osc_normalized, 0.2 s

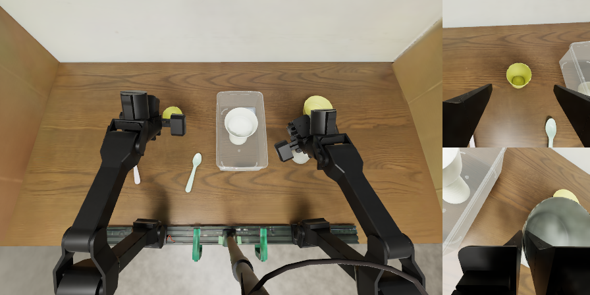R 315 -235 153, 55 -3 -84, 35 -90 26, 2. L 362 221 203, 66 -5 -75, -7 -100 1, 86. Camera 62 31 788, 32 -1 -95, 0 -100 0

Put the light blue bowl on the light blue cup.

[-0.135, -0.038, -0.067, 0.000, 0.000, 0.000, 1.00, 0.000, 0.000, 0.000, 0.000, 0.000, 0.000, -1.00]
